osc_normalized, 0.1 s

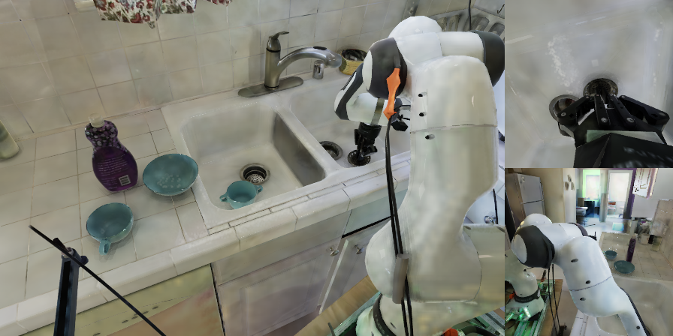R 461 -453 -161, 0 0 -100, -92 40 0, 11. Camera -20 378 659, 58 -41 -71, -58 -81 0

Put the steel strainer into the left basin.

[-0.001, 0.000, 0.076, 0.000, 0.000, 0.000, 1.00]
